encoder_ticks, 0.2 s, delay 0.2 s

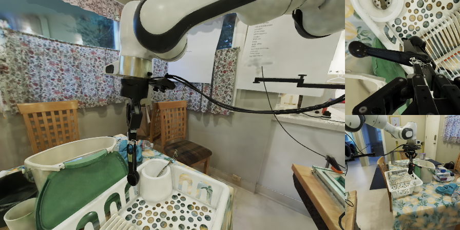R joints 11 40 5 -74 2 117 -31, 719 212 301, 1 10 -100, -75 66 5, 12. Camera 456 522 476, 38 -89 -26, -91 -41 4
2173,2500,2110,1206,2066,3376,1693,12

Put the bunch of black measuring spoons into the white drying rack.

2177,2504,2109,1219,2060,3369,1698,0
